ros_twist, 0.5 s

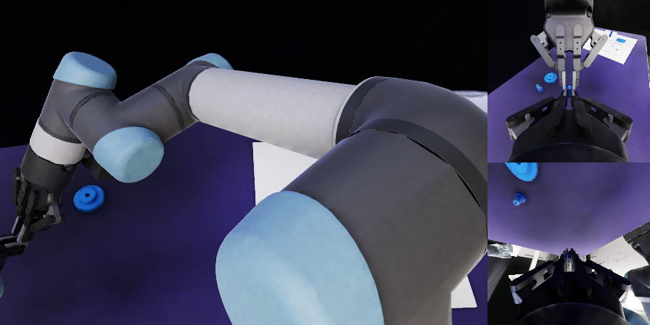R 413 339 158, -33 55 -77, -86 -50 0, 12. L 398 364 138, 39 -66 -64, -86 -50 0, 7. Camera 7 61 803, 58 -11 -81, -19 -98 0

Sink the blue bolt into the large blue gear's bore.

right_twist: {linear: {x: 0.000, y: 0.002, z: 0.000}, angular: {x: 0.00, y: 0.00, z: 0.00}}
right_gripper: {position: 0.004}
left_twist: {linear: {x: 0.000, y: 0.000, z: 0.000}, angular: {x: 0.01, y: 0.00, z: 0.00}}
left_gripper: {position: 0.047}
